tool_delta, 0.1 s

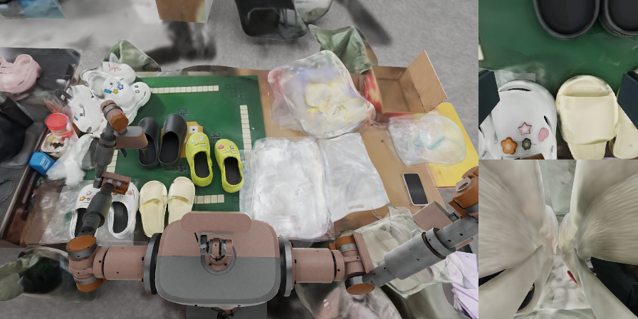R 597 964 219, -50 81 -32, -56 -2 83, 43. L -419 1028 608, 0 100 -2, 100 0 1, 78. Camera 1900, 2 87 49, 100 -2 0

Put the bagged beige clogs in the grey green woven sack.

R500492499501498505457 L500500500500500500500
